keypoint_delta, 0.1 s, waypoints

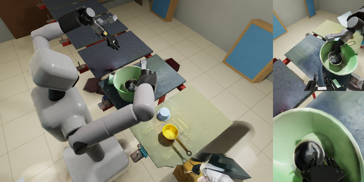R 17 910 717, -16 89 43, 98 20 -4, 23. L -126 709 891, 65 73 -20, -29 0 -96, 23. Camera 992, 0 81 59, 100 -1 0

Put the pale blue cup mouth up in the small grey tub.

R505467489496499499505501499 L500500500499499496502499504
